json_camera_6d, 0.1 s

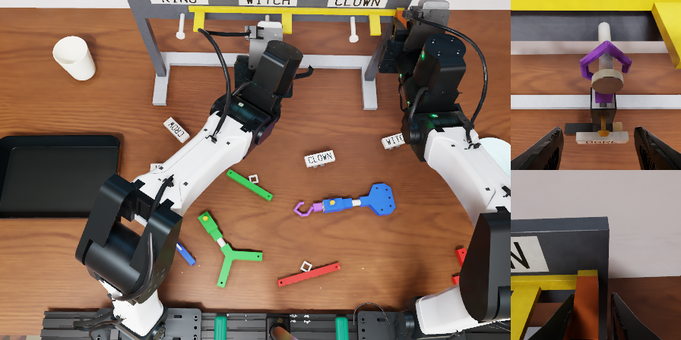R 266 -262 774, -2 -84 54, 100 0 4, 22. L 19 -211 815, 4 -63 78, 100 2 -3, 50. Camera 892, 0 -34 -94
{"right": {"position": [0.266, -0.262, 0.774], "rotation": [0.035, -0.543, -0.839, 0.999, 0.001, 0.041], "gripper": 0.022}, "left": {"position": [0.019, -0.211, 0.815], "rotation": [0.001, -0.777, -0.630, 0.999, 0.024, -0.028], "gripper": 0.050}}

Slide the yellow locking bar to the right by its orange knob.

{"right": {"position": [0.277, -0.257, 0.773], "rotation": [0.022, -0.536, -0.844, 1.000, 0.012, 0.018], "gripper": 0.022}, "left": {"position": [0.019, -0.211, 0.815], "rotation": [0.000, -0.776, -0.630, 0.999, 0.024, -0.029], "gripper": 0.050}}
